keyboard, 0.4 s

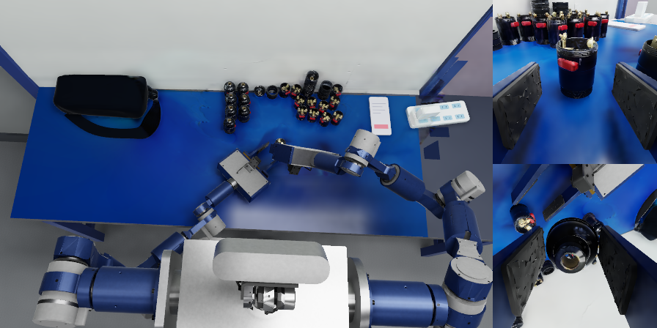R 108 1116 398, -45 79 42, -88 -48 -4, 40. L 97 1266 444, 72 21 66, 68 -1 -73, 54. Camera 1297, 1 95 30, 100 -1 0

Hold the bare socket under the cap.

R> s1 i4 q7 l4 x40 L> d5 f5 w8 e1 x1
